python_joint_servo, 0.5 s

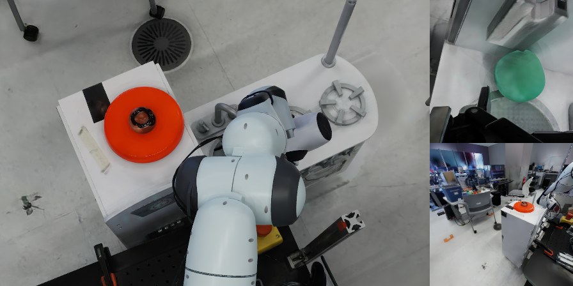R joints -25 74 -13 -86 67 120 -16, 498 -215 -279, 19 64 -74, 90 20 40, 88. Camera 64 -32 1308, 30 -11 -95, -34 -94 0
arm.servo_j([-0.441, 1.292, -0.227, -1.498, 1.164, 2.099, -0.287])
arm.gripper.move(0.088)

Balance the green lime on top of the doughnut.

arm.servo_j([-0.442, 1.310, -0.230, -1.475, 1.152, 2.088, -0.271])
